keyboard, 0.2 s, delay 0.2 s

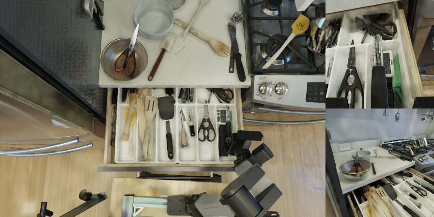R 298 1070 108, -8 64 76, 99 17 -3, 23. Camera 1022, 1 97 23, 100 -1 0

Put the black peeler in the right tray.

> f17 x23
